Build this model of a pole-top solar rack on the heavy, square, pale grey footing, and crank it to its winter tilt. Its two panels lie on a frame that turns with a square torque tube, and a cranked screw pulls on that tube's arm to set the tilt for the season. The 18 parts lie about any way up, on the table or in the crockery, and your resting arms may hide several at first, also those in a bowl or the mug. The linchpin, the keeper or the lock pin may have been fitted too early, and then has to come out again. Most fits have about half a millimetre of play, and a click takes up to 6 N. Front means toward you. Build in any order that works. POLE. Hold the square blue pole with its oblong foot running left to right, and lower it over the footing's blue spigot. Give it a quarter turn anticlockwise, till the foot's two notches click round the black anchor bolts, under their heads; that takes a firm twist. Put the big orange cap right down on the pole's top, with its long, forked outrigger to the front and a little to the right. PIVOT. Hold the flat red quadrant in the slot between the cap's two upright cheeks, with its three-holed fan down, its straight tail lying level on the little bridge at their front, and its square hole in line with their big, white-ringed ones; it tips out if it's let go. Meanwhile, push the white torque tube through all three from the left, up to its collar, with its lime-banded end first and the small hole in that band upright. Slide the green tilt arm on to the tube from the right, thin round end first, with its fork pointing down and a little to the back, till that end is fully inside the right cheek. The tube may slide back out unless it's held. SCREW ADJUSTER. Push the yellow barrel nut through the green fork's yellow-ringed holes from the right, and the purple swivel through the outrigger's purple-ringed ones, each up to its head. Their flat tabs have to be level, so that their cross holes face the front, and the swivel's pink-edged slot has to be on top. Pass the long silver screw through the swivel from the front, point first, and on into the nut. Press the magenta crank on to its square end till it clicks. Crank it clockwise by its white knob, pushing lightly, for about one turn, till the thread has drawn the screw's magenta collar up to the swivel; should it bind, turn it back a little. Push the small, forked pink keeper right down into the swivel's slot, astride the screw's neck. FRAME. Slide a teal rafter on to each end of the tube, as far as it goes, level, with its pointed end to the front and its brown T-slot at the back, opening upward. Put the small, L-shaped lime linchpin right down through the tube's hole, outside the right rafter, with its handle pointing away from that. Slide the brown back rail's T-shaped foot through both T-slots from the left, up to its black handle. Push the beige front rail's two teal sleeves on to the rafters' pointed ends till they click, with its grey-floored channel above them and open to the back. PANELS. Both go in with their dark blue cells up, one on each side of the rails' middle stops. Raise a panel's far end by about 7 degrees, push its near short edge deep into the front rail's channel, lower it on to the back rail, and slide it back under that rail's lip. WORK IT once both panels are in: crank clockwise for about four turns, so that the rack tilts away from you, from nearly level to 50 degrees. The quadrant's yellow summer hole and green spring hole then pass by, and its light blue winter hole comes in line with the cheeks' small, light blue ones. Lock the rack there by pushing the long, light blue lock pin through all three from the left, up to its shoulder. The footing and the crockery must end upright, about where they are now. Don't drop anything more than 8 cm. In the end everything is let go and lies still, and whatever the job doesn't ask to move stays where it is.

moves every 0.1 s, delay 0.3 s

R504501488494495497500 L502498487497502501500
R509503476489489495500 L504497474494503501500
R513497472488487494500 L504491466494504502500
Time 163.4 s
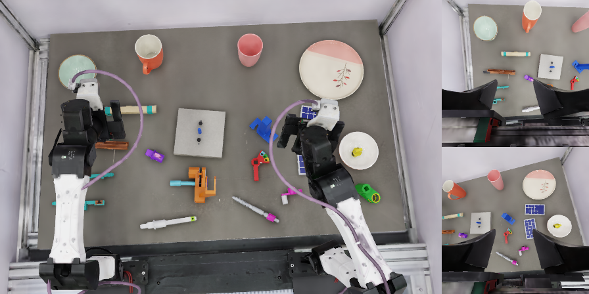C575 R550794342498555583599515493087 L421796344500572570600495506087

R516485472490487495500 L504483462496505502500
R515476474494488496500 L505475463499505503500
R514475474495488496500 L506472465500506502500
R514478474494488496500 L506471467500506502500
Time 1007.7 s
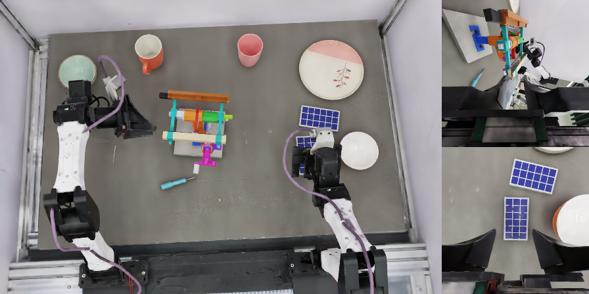C575 R565851336494570571600501508086 L453804342591536518537407499041

R503502502 L502512506498501496500
R503503501 L502512506498501496500
R502502500 L501512505498500497500
L501509502
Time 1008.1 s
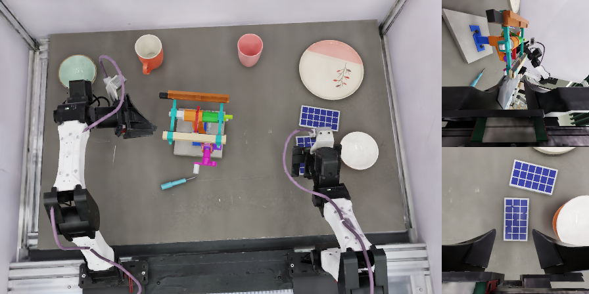C575 R566851336494570572600500508086 L453805343592536517536407500041

L501503500
hold
L500498500
L500498500
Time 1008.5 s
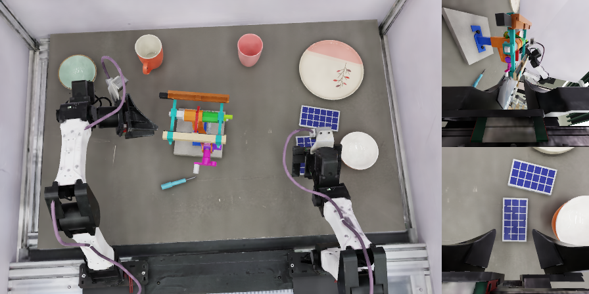C575 R566851336495570572600499508086 L453808344593534517534406502041

hold
hold
hold
hold
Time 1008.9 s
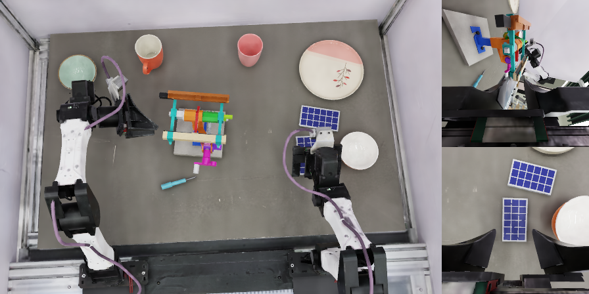C575 R566851336495570572600499508086 L453808344593533517533406501041

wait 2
R500502505501501501500
R499504510502501501500
R499504510
R500505511
R500504510
R500504510
R500505509
R500506507501501501500
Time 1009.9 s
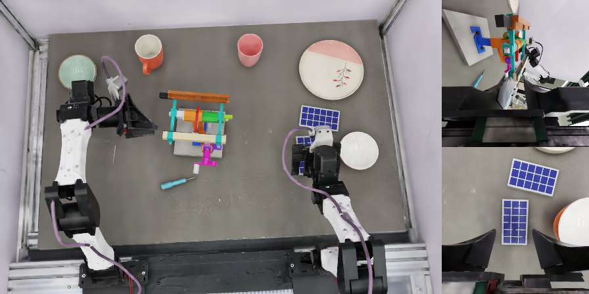C575 R566854339495569572600499507086 L453808344593533517533406502041

R501507506500501501500
R501507505
R500504504
R499501504
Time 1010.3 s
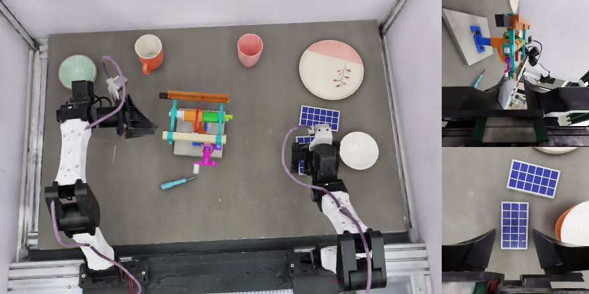C575 R566856340495570572600499507086 L453808344593533517533406502041

R499499503
R499499502
hold
hold
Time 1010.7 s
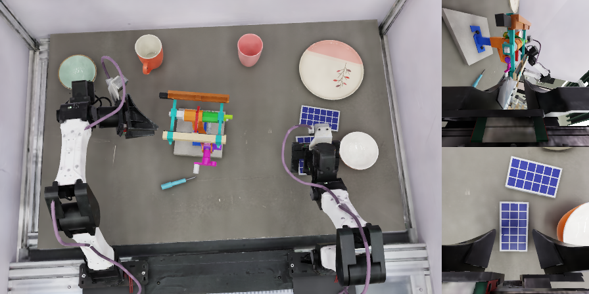C575 R567857341496570571600499507086 L453808344593533517533406502041

hold
hold
R499501502
R499502504
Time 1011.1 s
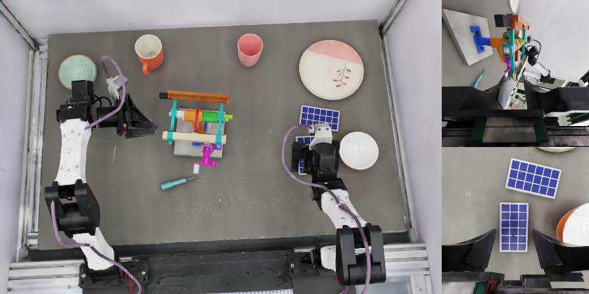C575 R566857341496569572600499507086 L453808344593533517533406502041

R499503505
R499502506
R500500507
R500499507
